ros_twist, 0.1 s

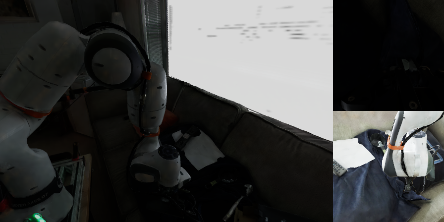R 414 -45 30, 2 3 -100, -82 57 1, 17. Camera 260 -463 738, 30 84 -45, 94 -35 -2

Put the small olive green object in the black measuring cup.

twist: {linear: {x: 0.002, y: -0.003, z: 0.029}, angular: {x: 0.00, y: 0.00, z: 0.00}}
gripper: {position: 0.000}
